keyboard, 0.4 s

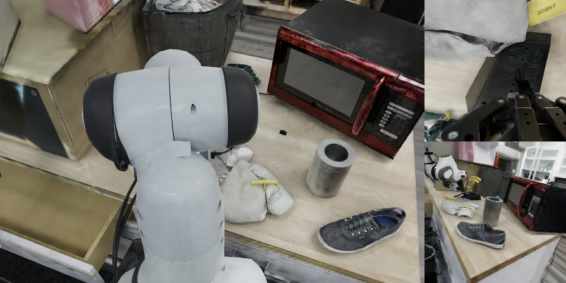R -98 798 727, -7 80 59, -99 0 -11, 3. Camera 854, 0 76 66, 100 1 0

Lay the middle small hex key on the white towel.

> a2 x2
